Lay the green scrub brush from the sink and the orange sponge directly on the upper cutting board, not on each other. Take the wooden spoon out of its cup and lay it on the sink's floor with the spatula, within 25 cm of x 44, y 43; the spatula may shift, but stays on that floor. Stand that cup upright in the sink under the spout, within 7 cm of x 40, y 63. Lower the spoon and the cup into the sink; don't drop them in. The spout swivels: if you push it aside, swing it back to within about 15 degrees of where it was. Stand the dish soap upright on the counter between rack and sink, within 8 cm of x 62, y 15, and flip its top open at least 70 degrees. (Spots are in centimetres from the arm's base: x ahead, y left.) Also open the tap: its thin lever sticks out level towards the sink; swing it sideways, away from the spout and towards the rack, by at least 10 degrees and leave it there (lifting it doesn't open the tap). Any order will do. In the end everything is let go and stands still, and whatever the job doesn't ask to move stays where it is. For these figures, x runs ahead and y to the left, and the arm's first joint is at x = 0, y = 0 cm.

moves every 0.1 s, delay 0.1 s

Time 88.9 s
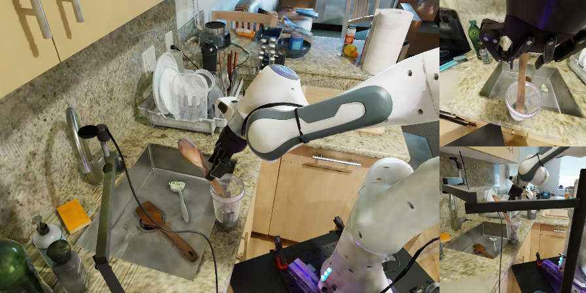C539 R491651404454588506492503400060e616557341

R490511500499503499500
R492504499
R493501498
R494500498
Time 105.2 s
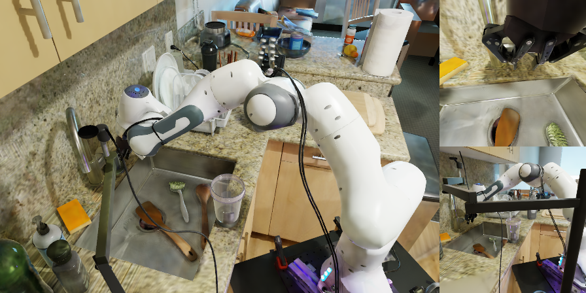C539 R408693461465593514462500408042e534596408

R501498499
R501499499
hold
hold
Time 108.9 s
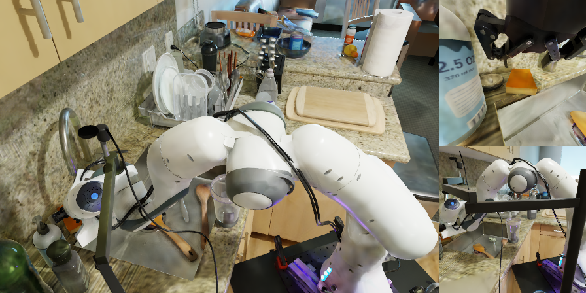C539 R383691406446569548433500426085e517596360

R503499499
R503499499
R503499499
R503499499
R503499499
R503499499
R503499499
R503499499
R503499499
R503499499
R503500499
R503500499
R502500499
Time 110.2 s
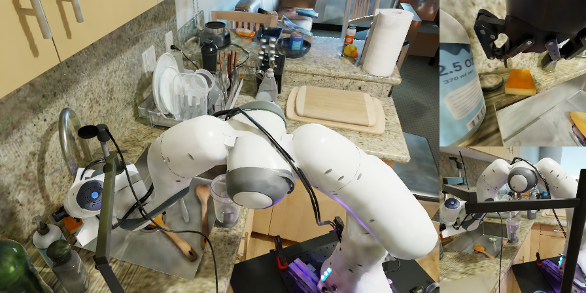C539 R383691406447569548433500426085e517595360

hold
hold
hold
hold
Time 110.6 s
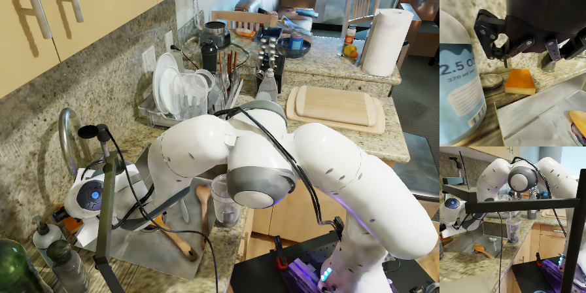C539 R384691406447570548433500426085e517595360

hold
R493508505
R486516510
R481523514
R474529517
R472529516
R472526515
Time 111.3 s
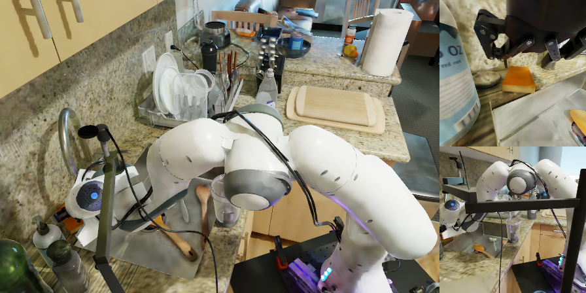C539 R383695409448570548432501427085e516598361

R476518511
R480511507
R483507504
R486505502
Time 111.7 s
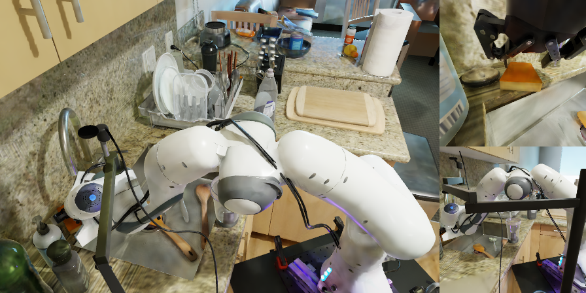C539 R379699411448570548432500426085e513604364

R488506502
R489504502
R490500502
R491496501
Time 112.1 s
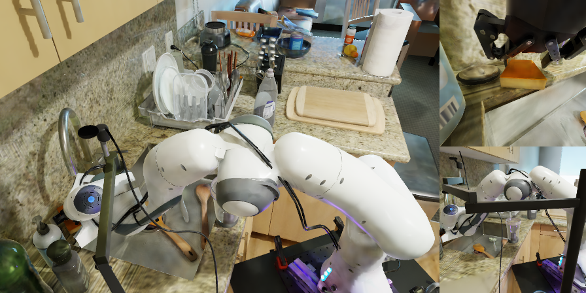C539 R378702412448570548433501426085e513607365

R494495499
R497495498
R500497498
R502499499
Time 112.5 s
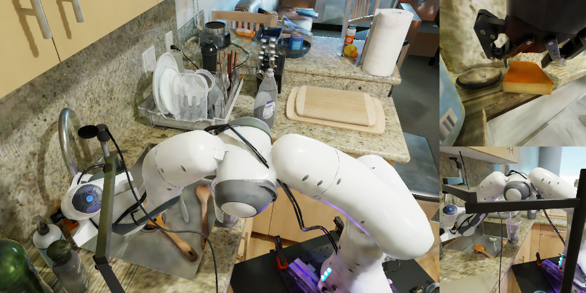C539 R375701412446569548433500426085e512609366

R503500499
R503501499
R503501500
R503501499
R503501499
R503501499
R503500499
R502500499
R502499500
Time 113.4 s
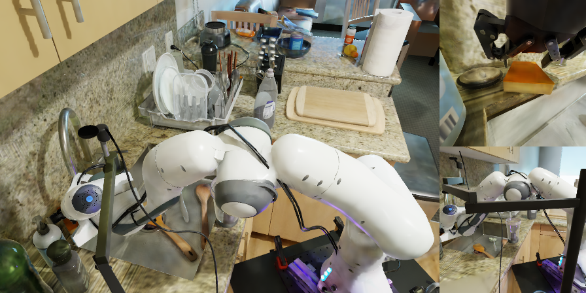C539 R376701412447569548433500426085e512609366

R502499500
R501498501
R501498500
R501498500
R501498500
R501498501500500500460
R501498501500500500460
R501498501500500500460
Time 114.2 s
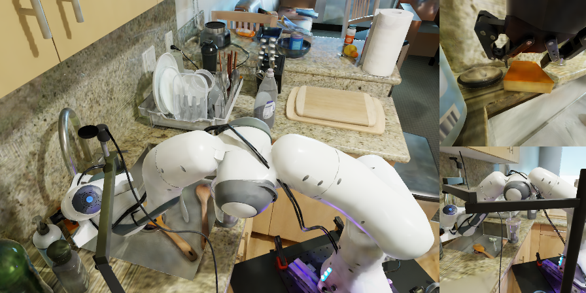C539 R376701412447570548433500426078e512609366

R501499501500500500460
R501500500500500500460
R500501500500500500460
R500500499500500500460
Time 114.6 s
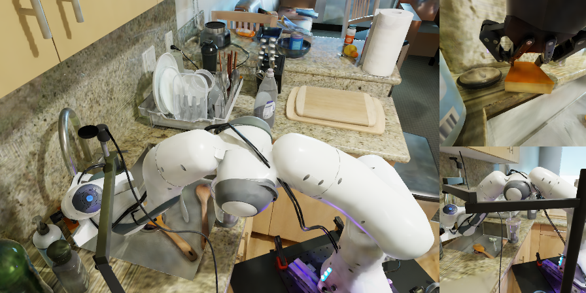C539 R376700412447570548433500426056e512608366

R499500499500500500460
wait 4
R515481498
R530462496
R554457499
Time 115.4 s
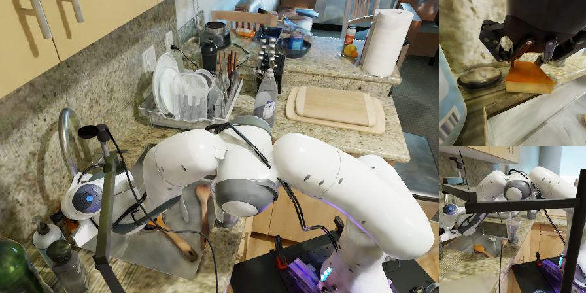C539 R377699412447570549433501426056e513606365

R574458502
R586458508497500501490
R597467512494502499490
R600478517491503496490
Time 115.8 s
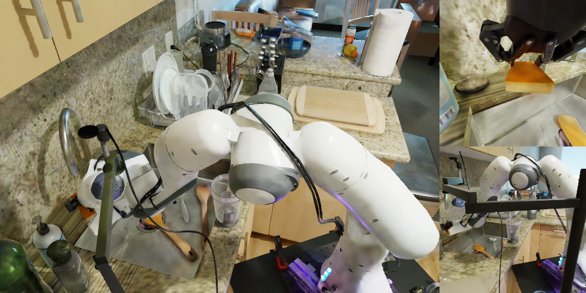C539 R393688416447568551433503426056e521589360

R598484521489504495490
R592485524488505494490
R587483527488504493490
R584480529488503493490
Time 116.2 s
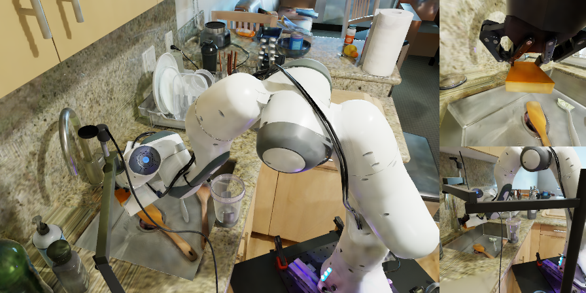C539 R420683426456575549427502432056e534573363

R583477531488504493490
R582476531489505493490
R581476531490505493490
R580478531490506493490
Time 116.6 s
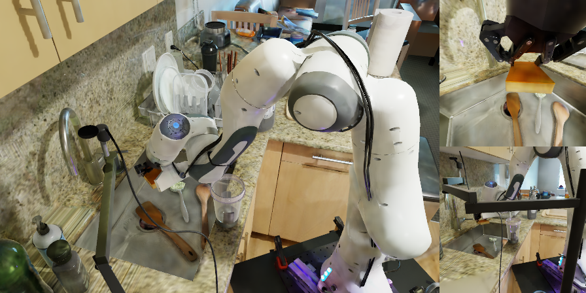C539 R444679438465583543422499437056e550562372

R580480532490506493490
R579482534490508494490
R578483536491509495490
R576486537492510495490
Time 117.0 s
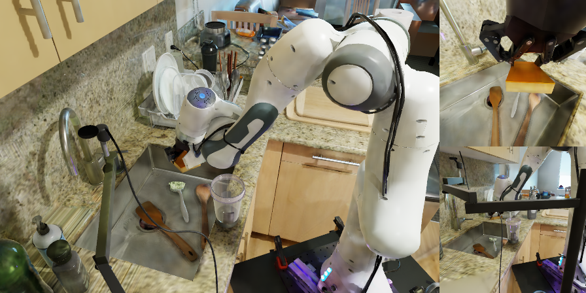C539 R469676449475590536417499444056e565556375

R575488538492511496490
R574490540492512496490
R574491543492513497490
R575492544493514497490
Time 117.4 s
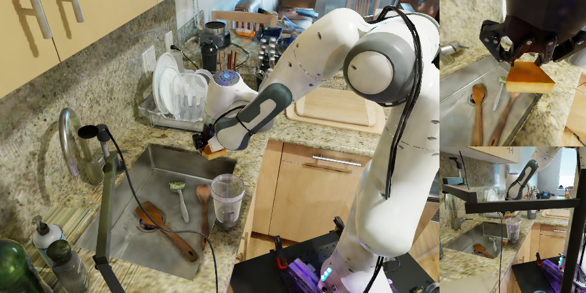C539 R493676460485594529411499455056e574553375

R575493543494514498490
R576493542495514498490
R577493540496514499490
R578492538497514499490
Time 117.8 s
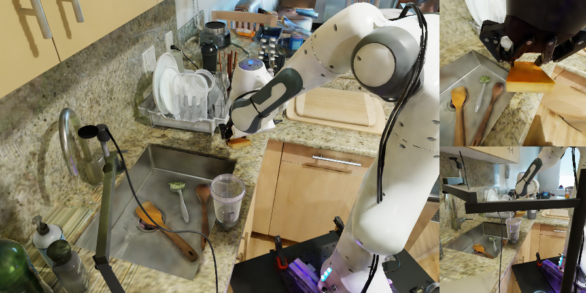C539 R516676472492597523405500469056e580552376

R580491536498514499490
R581491534498514500490
R582490532499513500490
R583490530500513501490
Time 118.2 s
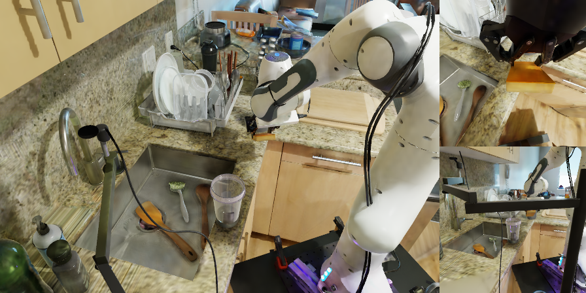C539 R541677481497598520401501483055e585552377

R584490529501512501490
R584490531502512501490
R584489533503512500490
R581489541505512500490
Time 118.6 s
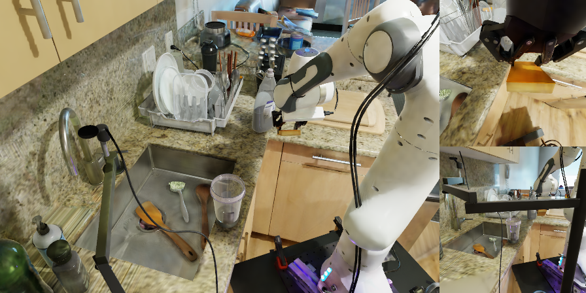C539 R567677487499598519400500496055e589552377

R579489550507511499490
R576490563510511498490
R575493574512510496490
R571497584514509494490
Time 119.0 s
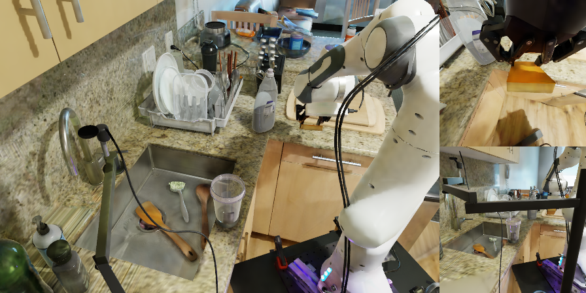C539 R589675495498598522400497508055e590552380

R567499590515508493490
R561500597516507492490
R556501601517506491490
R552502604517506491490
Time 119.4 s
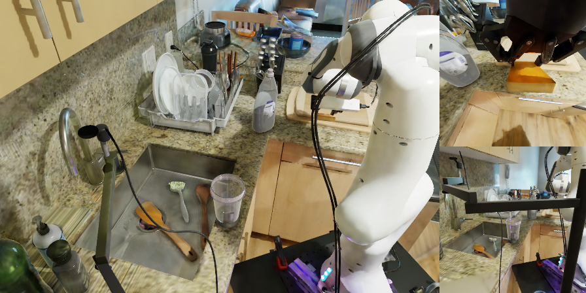C539 R606674514502594534401497516055e585557393

R550503606518505492490
R549504607518505492490
R549504607518505493490
R549503607519505493490
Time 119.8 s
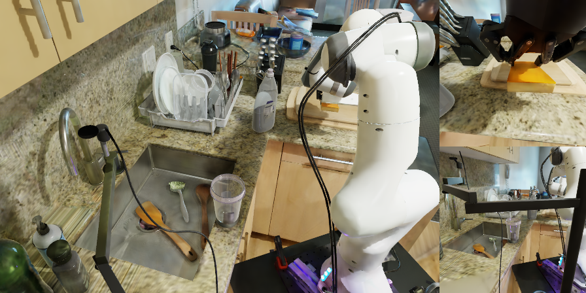C539 R618675538509587548402499521055e583567410

R549503608519505494490
R549504608520505494490
R549505607520505494490
R542523598517504495490
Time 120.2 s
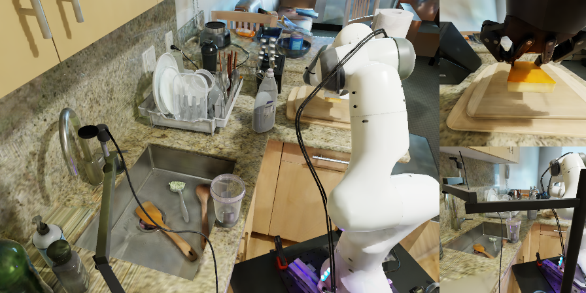C539 R630675562516579559403500526055e586582425

R535540589513503497490
R524543567510502499490
R515540548508502500490
R510528533507502500490
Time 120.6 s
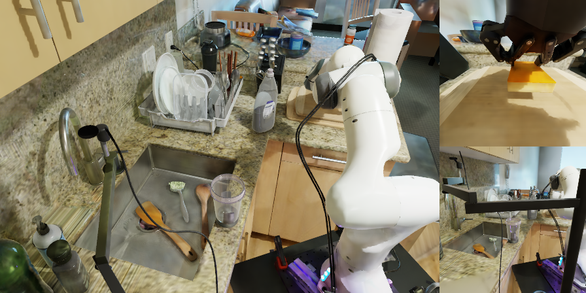C539 R638685580520574565404502527055e591602436

R507514525507502501490
R507503521507502501490
R508498517506502501490
R508497515506502501490
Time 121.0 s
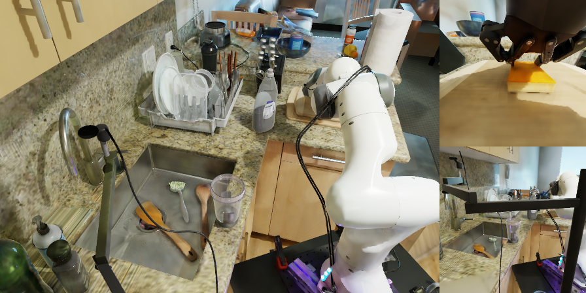C539 R639692584520573566404502527055e593611439

R508498513505502501490
R508499512505502501490
R508499512505502501490
R508498511505502500490
